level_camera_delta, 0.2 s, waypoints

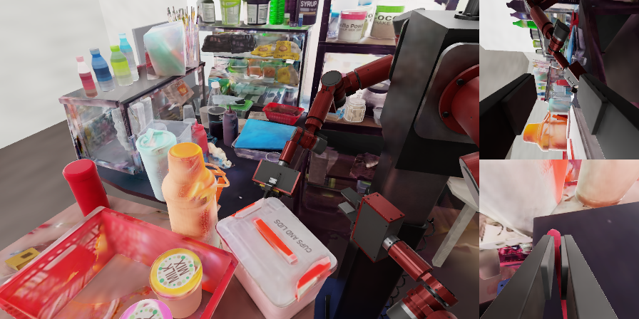R 75 656 677, -43 61 -66, -84 0 54, 6. L 280 518 554, -37 -1 93, 4 100 3, 43. Camera 675, -1 57 82, 100 1 0

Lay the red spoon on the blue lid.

R502472509500500500497 L500500500500500500499
